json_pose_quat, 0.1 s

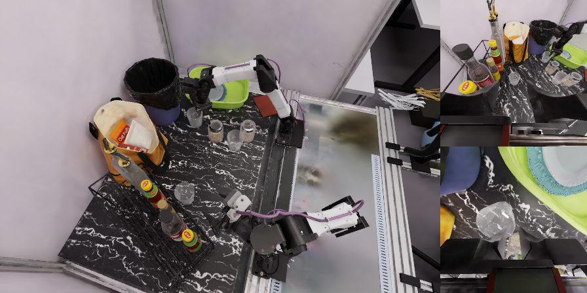R 446 -234 90, 28 -23 -93, -71 -70 -4, 29. L 213 281 344, 91 -41 -9, -41 -91 1, 69. Camera 142 451 972, 15 -49 -86, -96 -28 0
{"right": {"position": [0.446, -0.234, 0.090], "rotation": [0.054, 0.905, -0.381, 0.179], "gripper": 0.029}, "left": {"position": [0.213, 0.281, 0.344], "rotation": [0.146, 0.724, -0.153, 0.657], "gripper": 0.069}}

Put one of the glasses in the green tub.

{"right": {"position": [0.452, -0.239, 0.076], "rotation": [0.051, 0.905, -0.381, 0.181], "gripper": 0.030}, "left": {"gripper": 0.070}}
